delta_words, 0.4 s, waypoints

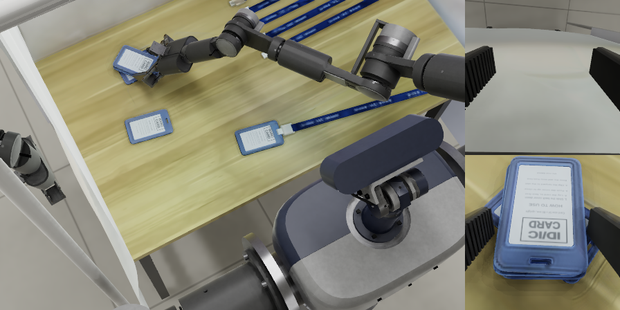R -227 1493 837, -65 71 26, 37 0 93, 72. L -380 1293 468, -10 97 23, -51 -25 82, 74. Camera 1518, 0 93 37, 100 0 0

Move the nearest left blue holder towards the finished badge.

R left 2 up 42 near 2 tipaway 0 open 2 L right 3 tipaway 0
